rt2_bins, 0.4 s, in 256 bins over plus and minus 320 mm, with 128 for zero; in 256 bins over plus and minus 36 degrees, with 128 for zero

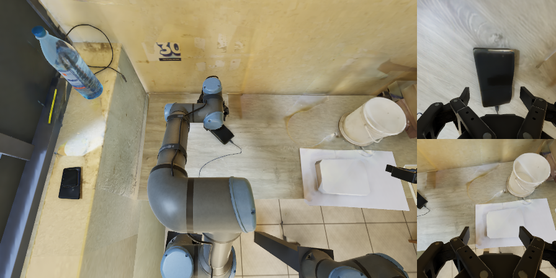R 379 -363 420, 47 1 -88, 0 -100 0, 87. L 617 209 64, -9 -14 -99, 72 -69 3, 87. Camera 203 238 991, 34 1 -94, 11 -99 3

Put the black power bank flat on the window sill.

0 128 128 128 128 128 128 2 128 124 123 130 131 131 2
